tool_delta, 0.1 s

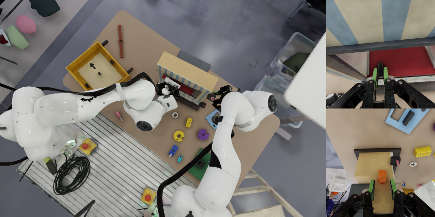R 257 1107 212, -46 85 24, -46 0 -89, 32. L 47 1113 283, 38 62 68, 88 -2 -47, 10. Camera 1267, 0 99 14, 100 0 0

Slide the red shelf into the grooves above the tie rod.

R500500500 L501499500500500500490
